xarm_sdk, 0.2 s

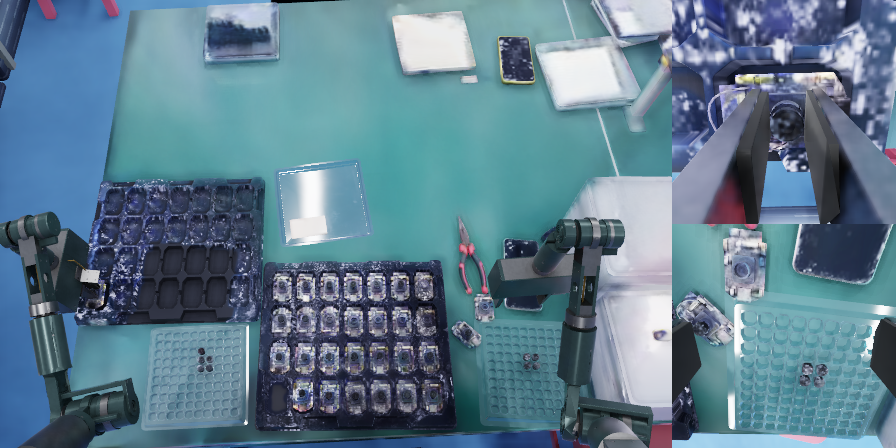R 426 -414 131, -1 1 -100, 3 -100 -1, 80. L 524 485 52, 1 -13 -99, -100 3 -1, 15. Camera 31 -48 1245, 46 -1 -89, -5 -100 -2
right.set_servo_cartesian([426.4, -414.3, 130.8, -179.6, 0.7, 1.5])
right.set_gripper_position(850)
left.set_servo_cartesian([523.7, 485.0, 51.7, -179.4, -7.3, -92.0])
left.set_gripper_position(159)

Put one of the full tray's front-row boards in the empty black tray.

right.set_servo_cartesian([426.5, -414.3, 131.0, -179.7, 0.7, 1.6])
left.set_servo_cartesian([523.8, 485.0, 47.0, -179.6, -7.6, -92.0])
left.set_gripper_position(90)
